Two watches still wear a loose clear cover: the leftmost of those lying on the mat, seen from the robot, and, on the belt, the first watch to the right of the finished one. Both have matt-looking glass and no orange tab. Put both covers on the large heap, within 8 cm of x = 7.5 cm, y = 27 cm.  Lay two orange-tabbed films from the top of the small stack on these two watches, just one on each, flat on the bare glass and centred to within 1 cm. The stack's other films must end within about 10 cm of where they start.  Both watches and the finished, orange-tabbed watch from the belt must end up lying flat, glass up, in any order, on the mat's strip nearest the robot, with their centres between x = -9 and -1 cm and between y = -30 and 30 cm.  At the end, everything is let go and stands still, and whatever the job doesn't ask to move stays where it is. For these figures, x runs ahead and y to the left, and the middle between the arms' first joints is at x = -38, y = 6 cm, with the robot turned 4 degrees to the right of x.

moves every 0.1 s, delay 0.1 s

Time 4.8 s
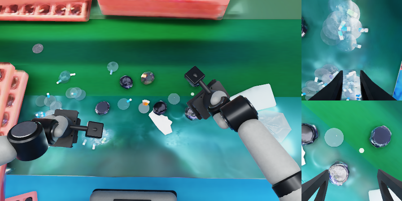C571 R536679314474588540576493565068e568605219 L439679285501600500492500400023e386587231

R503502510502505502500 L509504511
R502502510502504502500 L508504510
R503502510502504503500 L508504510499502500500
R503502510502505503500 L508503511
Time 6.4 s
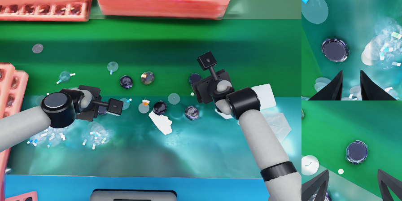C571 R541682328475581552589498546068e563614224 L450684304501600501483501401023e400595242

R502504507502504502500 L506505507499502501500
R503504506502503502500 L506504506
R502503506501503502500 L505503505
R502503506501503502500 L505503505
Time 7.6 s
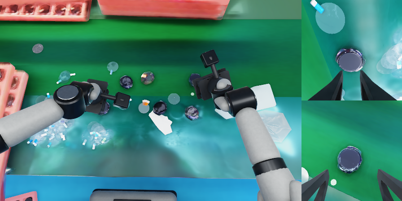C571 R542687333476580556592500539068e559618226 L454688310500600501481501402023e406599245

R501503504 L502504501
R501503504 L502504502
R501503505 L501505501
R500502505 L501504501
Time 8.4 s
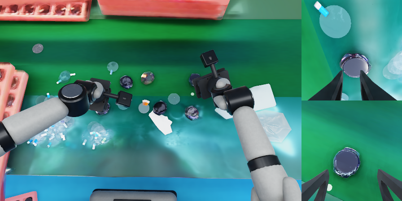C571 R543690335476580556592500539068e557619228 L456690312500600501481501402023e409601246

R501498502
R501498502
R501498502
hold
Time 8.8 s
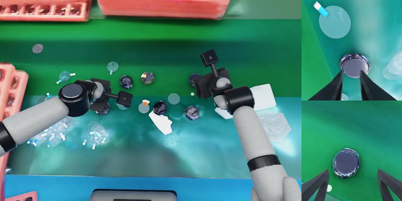C571 R543689335476579556592500539068e557619228 L456690312500600500481500402023e409601246

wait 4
L499502500
L497503499
L497504499
L496504498
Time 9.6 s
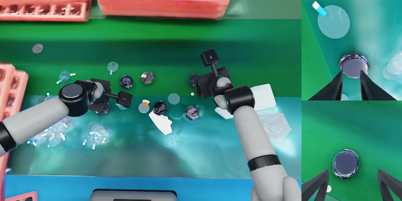C571 R543689335476579556592500539068e557619228 L456691312500600500481500402023e409602246

L496505499
L495505499
L494505499
L493505499
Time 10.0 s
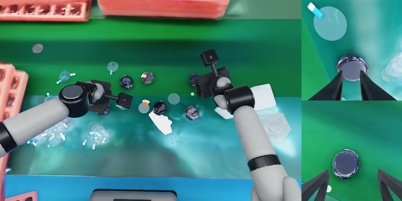C571 R543689335476579556592500539068e557619228 L455692311500600499480499402023e409602246

L493505500
L496505500
L497506501
L498506501
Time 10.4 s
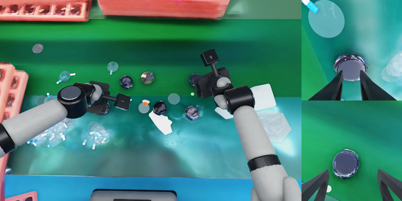C571 R543689335476579556592500539068e557619228 L454694311500600499481499402023e408603246

L498507501
L499506501
L500506501
L501506501
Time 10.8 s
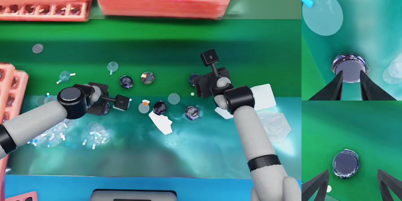C571 R543689335476579556592500539068e557619228 L453696310500600499481499402023e408604246

L500500500500500500500
hold
L500500499
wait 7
L500498500
L500496500
L502495501
L503495501501500499500
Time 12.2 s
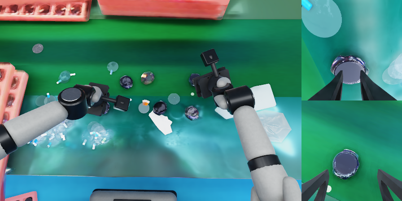C571 R543689335476579556592500539068e557619228 L453696310500600499480499402024e408604246

L502496501501500499532
L501497501501500499532
L498499502500499500521
L498499501
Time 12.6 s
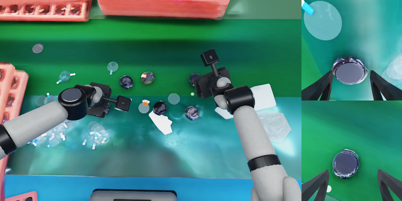C571 R543689335476579556592500539068e557619228 L454695310500600500479500402055e408603246

L499498501
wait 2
R497503502
R493506504
R491506505
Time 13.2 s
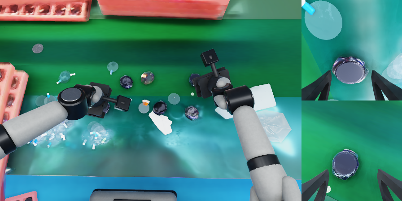C571 R542691336476579556592500539068e556620229 L454695310500600500480500402056e408603246

R491504506
R493503505
R495501504
R495502503 L500501500
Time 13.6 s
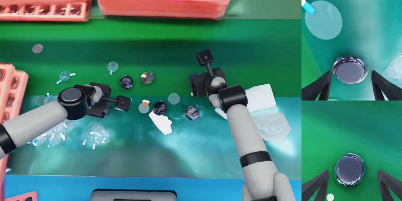C571 R539693337476579556592501539068e553621231 L454695310500600500480500402056e408603246

R497503503
R497504503 L500502500
R497504503
R497504502
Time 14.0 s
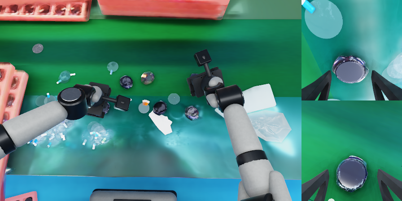C571 R539695338476579556592500539068e552622232 L454695310500600500480500402056e408603246

R497503502 L501501500
R497503502 L501501501
R498503502 L501501501
R499503501 L501502500
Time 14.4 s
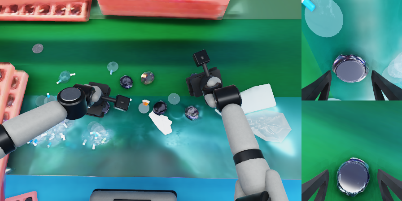C571 R538696339476579556592500539068e551623232 L453695311500600500481500402056e408603246

R499504500 L501502499
R499504500 L501502499
R499505501 L501502500
R499504500 L501502500
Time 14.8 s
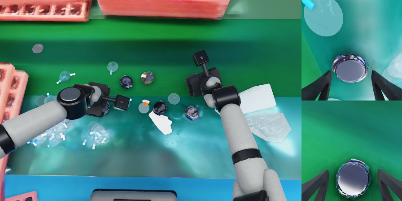C571 R538697339476579557592500539068e550623233 L453695310500600499481499402056e408603246

R499503500 L501502500
R499503500 L502501500
R499503500 L501501501
R499502500 L501501501
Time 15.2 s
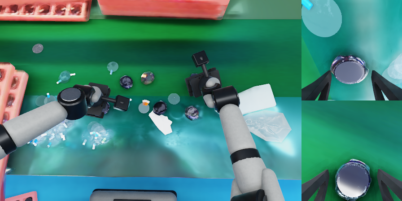C571 R538698339476579556592500539068e549623233 L453696310500600499481499402056e408604246

R500502500
hold
hold
hold
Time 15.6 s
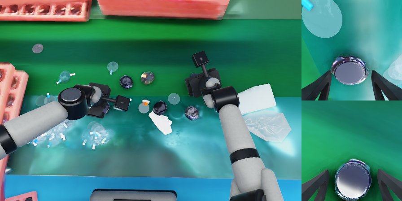C571 R538698339476579556592500539068e549624233 L453696310500600499481499402056e408604246

hold
L500501500
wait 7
R500500500500500500473 L500500500500500500478
R500500500500500500473 L500500500500500500478
R500500500500500500484 L500500500500500500488
hold
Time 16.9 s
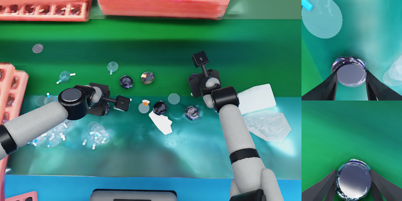C571 R538698339476579556592500539045e549624233 L453696310500600499481500402038e408604246

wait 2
R500496500500500499506 L500497500500500500506
R500493500 L500494500
R501484497 L499488500
R504478493 L500483499
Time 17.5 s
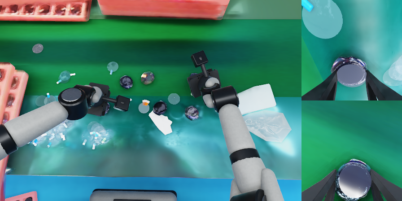C571 R537696339475579556592501540046e550623233 L454695311500600500480500402038e408603246

R506484496 L498488499
R506495498 L496496497
R502501498 L496500496
R501502498 L497501495
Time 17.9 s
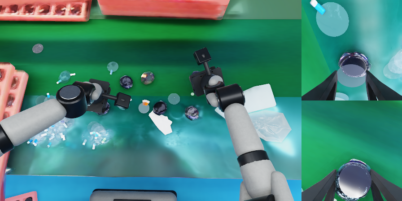C571 R538692338475579557592500540046e553621231 L455691312500600502479502402038e407601246

R500502498 L497501495
L498500495
L498500497
L499500498
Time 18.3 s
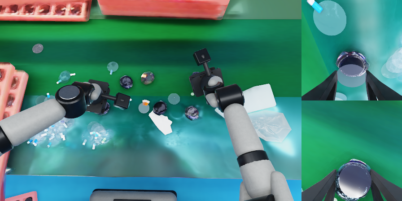C571 R538692338476579556592500540046e553621231 L454691311500600500480500402038e407601246

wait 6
R497497496
R494495491500499500500
R493494490
R495498488500498500500
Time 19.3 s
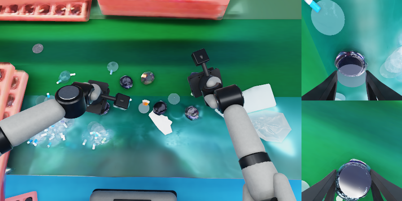C571 R536690336475579557591500541046e555621229 L454691311500600500480500402038e407601246

R495499487499497500500
R494499487500496500500
R494498488500497500500
R493499487500497500500
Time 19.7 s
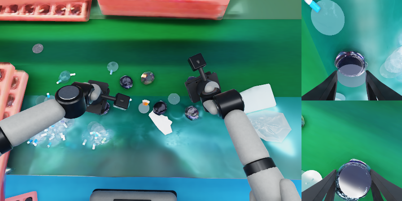C571 R533689330472579555589500545046e559620226 L454691310500600500480500402038e407601246

R493499488500497500500
R493499489500497500500
R494500488500497500500
R493500488500496500500
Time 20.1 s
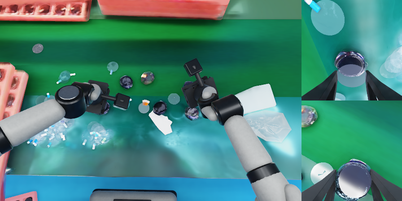C571 R529689326470579553587500549046e561619223 L454691310500600500480500402038e407601246

R492501488501496500500
R492500489501497500500
R492500488500497500500
R492500488500497500500
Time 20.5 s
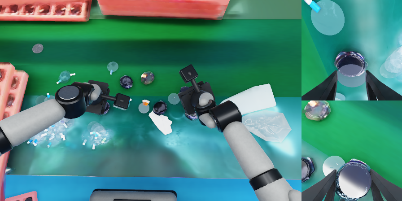C571 R526689321468579552585500553046e564618220 L454691310500600500480500402038e407601246

R493500489500497500500
R492500489501497500500
R492499489501497501500
R492500488500496501500
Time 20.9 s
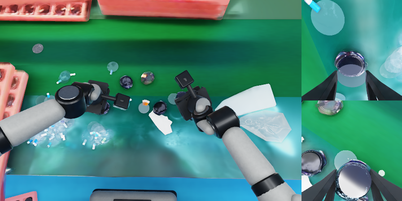C571 R522689316465579550582500557046e565617218 L454691310500600500480500402038e407601246

R493500488500496500500
R491500489501496500500
R490499489501496501500
R492500488500497500500
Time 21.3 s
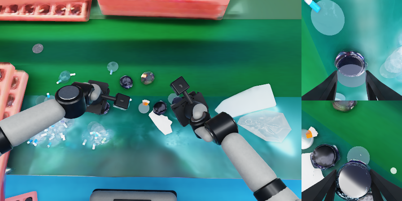C571 R519689312463579549580500561046e567616216 L454691310500600500480500402038e407601246

R494500489500497500500
R492500489500497500500 L497500499
R491500489501496500500 L494499498500498500500
R491500488501496500500 L492498498500496500500
